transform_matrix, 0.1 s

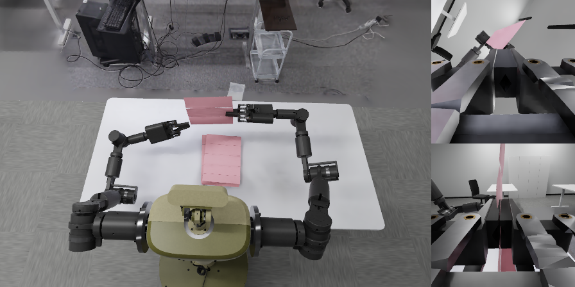R 533 -97 399, -1 100 -1, 100 1 -1, 1. L 521 108 291, 19 -95 24, 54 31 78, 0. Camera -142 -41 1379, 46 0 -89, 4 -100 2
right matrix: 0.015 1.000 -0.009 0.533 0.011 0.009 1.000 -0.097 1.000 -0.015 -0.011 0.399; gripper: 0.001
left matrix: 0.818 0.542 0.195 0.521 0.023 0.308 -0.951 0.108 -0.575 0.782 0.239 0.291; gripper: 0.000

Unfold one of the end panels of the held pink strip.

right matrix: 0.015 1.000 -0.011 0.534 0.011 0.011 1.000 -0.098 1.000 -0.015 -0.010 0.401; gripper: 0.000
left matrix: 0.607 0.771 0.192 0.521 -0.080 0.300 -0.951 0.109 -0.791 0.562 0.244 0.291; gripper: 0.040
